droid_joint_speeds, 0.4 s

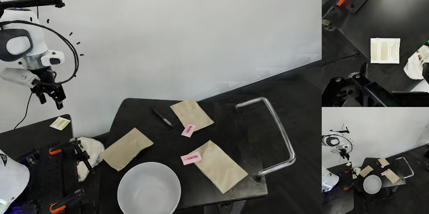R joints 21 -7 38 -165 13 150 2, 164 256 86, -12 -12 -99, -69 72 0, 83. Camera 361 -481 632, 22 69 -69, 93 -37 -7

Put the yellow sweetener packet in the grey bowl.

[-0.14, 0.38, -0.03, -0.02, -0.51, 0.35, 0.32, 0.06]
